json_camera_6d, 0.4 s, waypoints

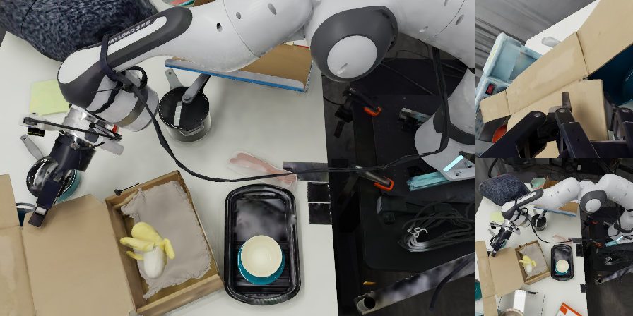R -381 114 767, -44 89 -10, -30 -4 95, 35. Camera 854, -3 -46 -89
{"arm": {"position": [-0.381, 0.114, 0.767], "rotation": [-0.846, -0.447, -0.289, -0.304, -0.040, 0.952], "gripper": 0.035}}

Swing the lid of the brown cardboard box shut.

{"arm": {"position": [-0.370, 0.092, 0.726], "rotation": [-0.707, -0.450, -0.546, -0.605, -0.017, 0.796], "gripper": 0.034}}
